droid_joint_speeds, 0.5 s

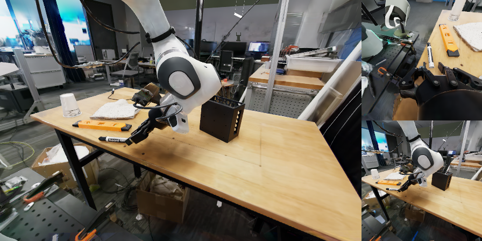R joints -19 19 -3 -128 34 105 24, 395 -12 22, -31 70 -65, 92 38 -3, 47. Camera 68 -374 322, 79 42 -44, 48 -88 3

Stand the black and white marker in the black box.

[0.00, 0.01, 0.00, 0.00, 0.01, -0.01, -0.01, 0.92]
